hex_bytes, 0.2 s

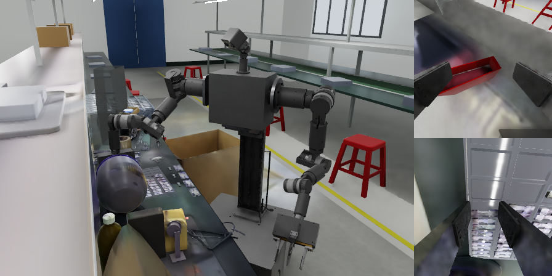R -399 707 1317, 0 100 0, 89 0 46, 35. L 296 830 962, -34 66 -67, -89 1 46, 86. Base. Head -43 49. Camera 730, 0 34 94, 100 0 0

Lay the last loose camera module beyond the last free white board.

7E57ED7528157F17F9AB5800800800800800800001800800800800800
